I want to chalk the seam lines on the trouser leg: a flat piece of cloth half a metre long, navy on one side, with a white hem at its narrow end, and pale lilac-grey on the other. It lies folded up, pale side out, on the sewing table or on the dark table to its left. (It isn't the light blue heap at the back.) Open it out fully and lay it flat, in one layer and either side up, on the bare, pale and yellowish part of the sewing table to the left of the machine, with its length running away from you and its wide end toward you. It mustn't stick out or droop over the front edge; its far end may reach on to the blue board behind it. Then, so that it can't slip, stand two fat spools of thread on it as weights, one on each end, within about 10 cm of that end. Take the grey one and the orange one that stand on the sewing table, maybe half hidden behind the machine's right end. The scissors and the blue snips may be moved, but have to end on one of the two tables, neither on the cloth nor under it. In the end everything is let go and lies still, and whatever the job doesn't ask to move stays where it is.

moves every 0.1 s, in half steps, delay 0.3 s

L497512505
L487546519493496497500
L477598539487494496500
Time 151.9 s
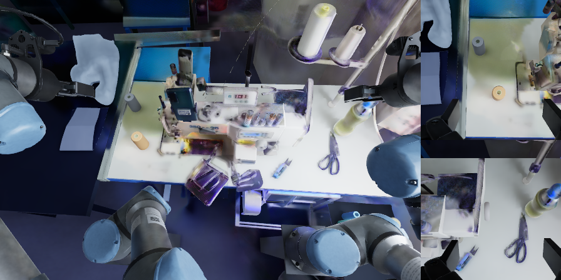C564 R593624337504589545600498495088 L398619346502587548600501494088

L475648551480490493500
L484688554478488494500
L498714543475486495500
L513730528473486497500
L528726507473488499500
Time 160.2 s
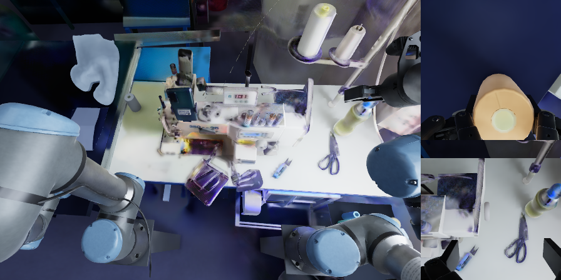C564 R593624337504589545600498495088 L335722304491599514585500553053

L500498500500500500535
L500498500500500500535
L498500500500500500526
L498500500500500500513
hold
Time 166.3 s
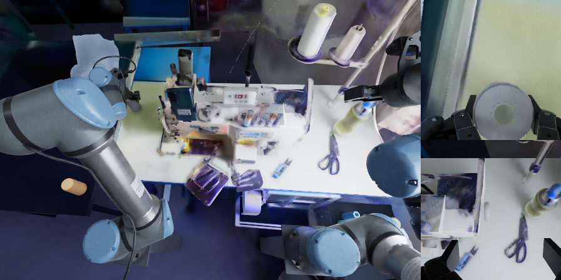C564 R593624337504589545600498495088 L384720413496594534599500512054

hold
L501464518
L503428536502498498490
L505408570
L507420592
L508428608
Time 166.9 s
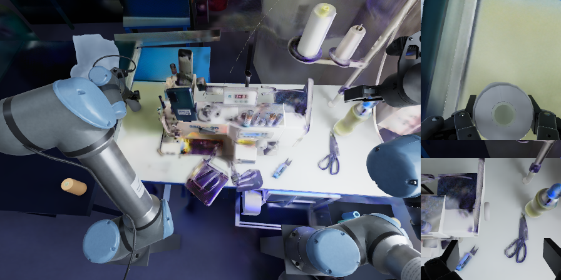C564 R593624337504589545600498495088 L384717415496594534599500512054

L508432606
L504456566
L503482528
hold
hold
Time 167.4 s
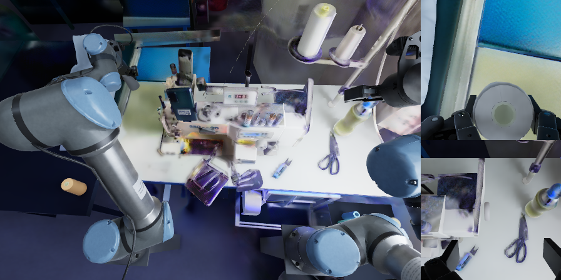C564 R593624337504589545600498495088 L385699435496594535599499513054

hold
L500502512
L498510543
L496524586
L498540620
L504554640
L509564643498502502490
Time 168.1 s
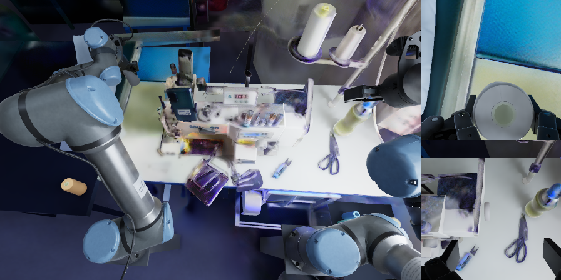C564 R593624337504589545600498495088 L385699442496594535599499513054

L513572634
L517572613
L518562586
L514542552
L506520523
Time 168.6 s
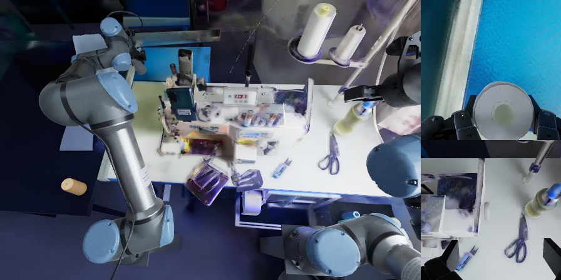C564 R593624337504589545600498495088 L387712472496594534599500512054

L501506506
hold
hold
hold
L500502500
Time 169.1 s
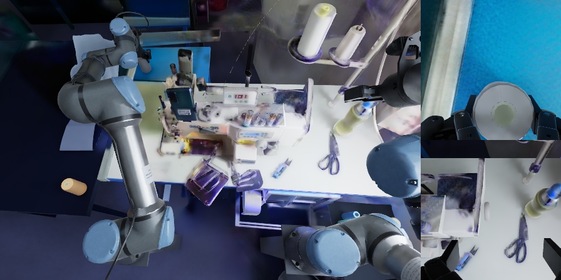C564 R593624337504589545600498495088 L389719481496594534599500512054

L500504500
L500506500
L500506500
L500504500
L500506500
L500508500
L500508500
L500500500
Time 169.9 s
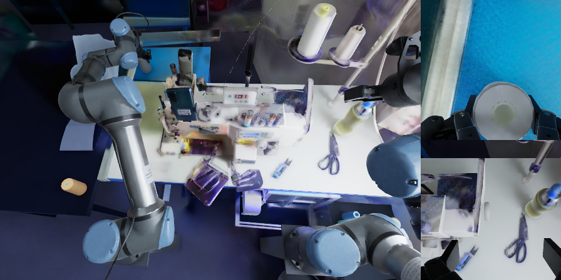C564 R593624337504589545600498495088 L389720481496594534599500512054

hold
hold
hold
hold
L500500500500500500534
L500500500500500500534
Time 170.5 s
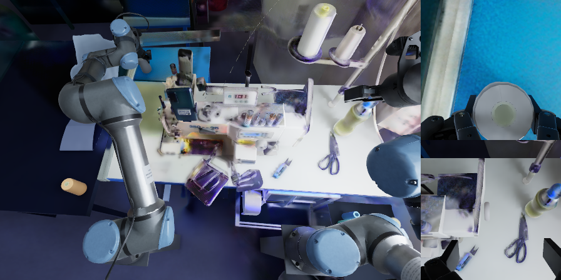C564 R593624337504589545600498495088 L389720481496594534599500512054

L500500500500500500534
L500500500500500500525
L500500500500500500512
hold
hold
